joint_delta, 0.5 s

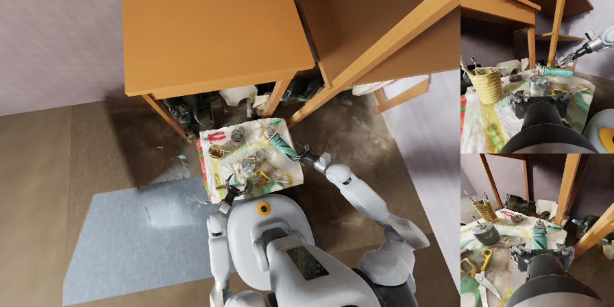R joints -68 33 14 108 49 -32 -4, 526 -251 100, 71 37 -60, 46 -89 0, 102. L joints 87 -68 -31 -113 -9 16 39, 428 95 88, 66 -67 -35, -71 -71 1, 102. Camera 398 174 1022, 20 -5 -98, -26 -97 0

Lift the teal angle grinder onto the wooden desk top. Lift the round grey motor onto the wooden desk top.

R513524455453473568496487 L446475546539527509482500
